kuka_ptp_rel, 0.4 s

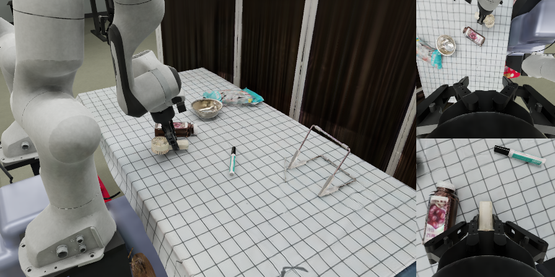R joints 9 13 16 -151 -67 165 68, 366 -43 36, 23 -10 -97, -41 -91 -1, 31. L joints -1 -41 0 -153 -1 113 44, 336 243 320, 3 -2 -100, -100 -1 -3, 85. Camera -57 -878 653, 47 70 -54, 83 -56 0

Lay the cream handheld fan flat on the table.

R: PTP_REL {A1 -2.31, A2 -4.94, A3 2.71, A4 -3.38, A5 16.62, A6 -0.11, A7 -0.81}
R: GRIP(0.2)
